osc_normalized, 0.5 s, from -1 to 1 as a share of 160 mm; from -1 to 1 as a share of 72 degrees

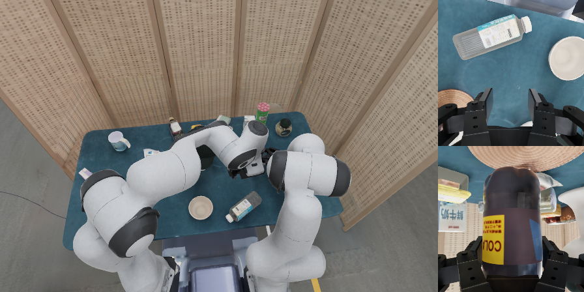R 561 -237 133, 69 63 -36, -67 74 0, 54. L 346 -116 286, 1 11 -99, -32 94 10, 38. Camera -159 -26 1237, 57 0 -82, 1 -100 1

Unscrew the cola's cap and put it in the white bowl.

[-0.374, 0.093, 0.056, -0.003, 0.001, 0.147, 0.66, 0.091, -0.165, 0.094, -0.025, -0.007, 0.066, -0.01]
